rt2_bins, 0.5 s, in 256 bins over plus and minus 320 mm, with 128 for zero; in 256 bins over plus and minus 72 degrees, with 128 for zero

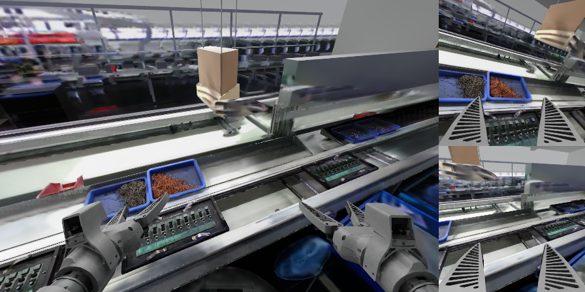R 215 -260 186, 93 0 -36, 0 -100 -1, 119. L 219 245 185, 94 -3 -35, 9 -94 33, 119. Base. Camera -116 26 595, 84 2 -54, 1 -100 -1

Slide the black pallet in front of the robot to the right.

0 128 128 128 128 128 128 2 128 128 128 128 128 128 2 134 128 127
